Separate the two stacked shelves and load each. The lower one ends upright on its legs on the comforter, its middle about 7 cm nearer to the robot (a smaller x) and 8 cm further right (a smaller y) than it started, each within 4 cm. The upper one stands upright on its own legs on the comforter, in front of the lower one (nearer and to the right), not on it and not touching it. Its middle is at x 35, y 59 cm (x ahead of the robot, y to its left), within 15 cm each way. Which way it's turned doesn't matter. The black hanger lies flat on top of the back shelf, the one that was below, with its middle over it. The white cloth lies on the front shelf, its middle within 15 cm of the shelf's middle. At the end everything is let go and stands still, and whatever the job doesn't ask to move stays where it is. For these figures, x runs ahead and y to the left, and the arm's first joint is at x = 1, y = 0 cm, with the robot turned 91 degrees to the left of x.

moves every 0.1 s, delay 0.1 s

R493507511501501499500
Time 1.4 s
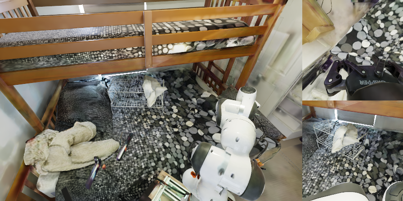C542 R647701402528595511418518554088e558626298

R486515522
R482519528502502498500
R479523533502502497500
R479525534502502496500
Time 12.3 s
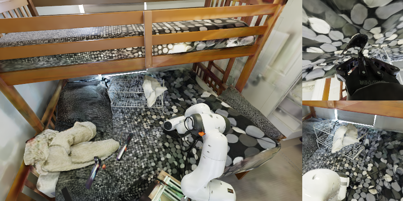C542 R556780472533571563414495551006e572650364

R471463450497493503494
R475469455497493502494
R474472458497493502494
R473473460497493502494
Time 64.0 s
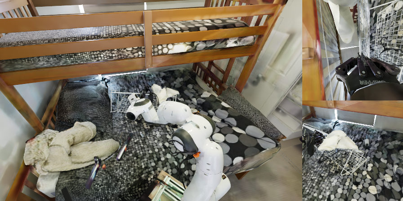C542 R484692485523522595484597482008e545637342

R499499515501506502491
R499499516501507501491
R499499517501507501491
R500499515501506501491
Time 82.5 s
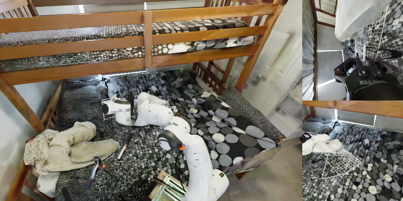C542 R457709474537554576491583445020e528653354

R497507506497499498500
R497506505497499497500
R498504504498499497480
R498502502498499498480
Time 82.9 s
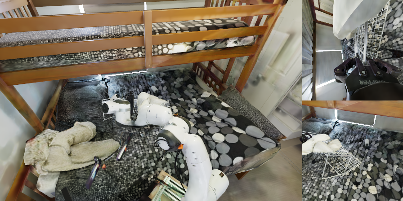C542 R456711476537555575492583444018e527654355

R499501501498499498484
R499501499498499498490
R498501498498499499490
R498502497498499499491
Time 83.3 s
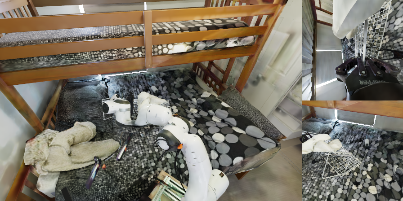C542 R457711477537554576493583444009e526655356

R498502497
R498502496
R498502496
R498502496
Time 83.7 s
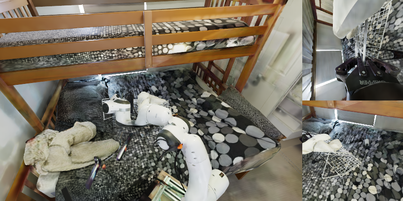C542 R457711477537554576494583444009e526655356

R498502496
R498502496
R498502496
R498502496
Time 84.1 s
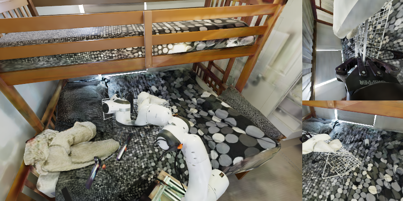C542 R457711477537554576494583444009e526655356

R498502497
R498502497
R498501497
R498501497
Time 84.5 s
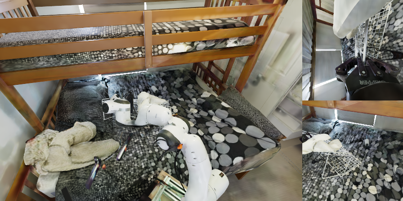C542 R457711477537554575495582443010e526655356

R498501497
R499501498
R499501499
hold
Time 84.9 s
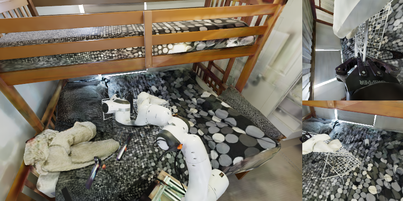C542 R456711477538554575494582443010e526655355

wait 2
R499500500502500500490
R500498501503500500490
R500495501504500500490
R501493502505500500490
R501490503506500500490
R502488503506500500490
R502485504506500500490
R502483503506500501490
R501480503506501501490
R500479502506502501490
R499478501506503501490
R498478501506504500490
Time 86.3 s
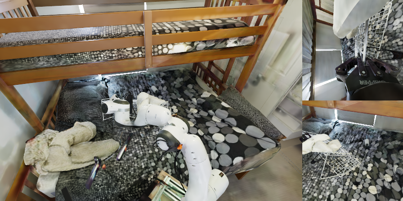C542 R455711476537554575494582443009e525655355

R498479501505505500491
R499479503505505500491
R500480506505506500491
R501481508505506500492
